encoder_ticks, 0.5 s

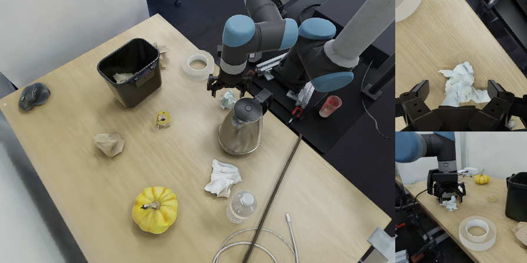R joints -212 -100 138 -128 -90 102, 353 -63 44, -1 0 -100, -72 69 1, 85. Camera 776 251 780, -30 -34 -89, -74 67 0
-365,909,3619,595,1024,3205,85

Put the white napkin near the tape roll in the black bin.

-366,940,3640,544,1024,3205,45
